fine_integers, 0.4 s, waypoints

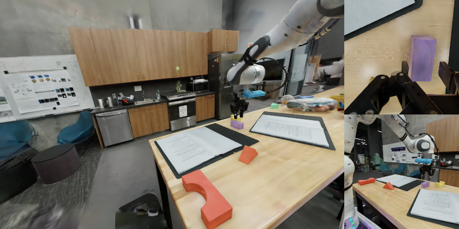R 537 -267 76, 0 3 -100, 22 98 3, 45. Camera 152 499 369, 81 -51 -30, -56 -82 -10
53713,-26715,7558,-3431,-31171,-492,4517

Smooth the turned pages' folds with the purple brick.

54129,-26123,7328,-3851,-31163,-6,4488
